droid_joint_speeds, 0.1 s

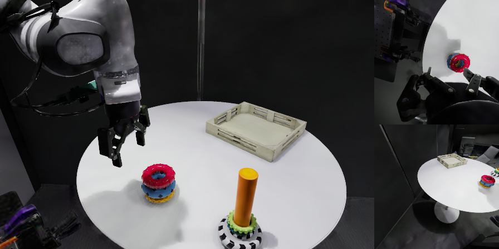R joints 19 -8 -26 -152 -5 145 69, 421 -40 179, 1 0 -100, 94 34 1, 88. Camera 187 -481 528, 61 63 -48, 72 -69 -1

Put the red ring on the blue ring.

[0.03, -0.01, -0.03, 0.00, -0.01, -0.01, 0.01, 0.00]
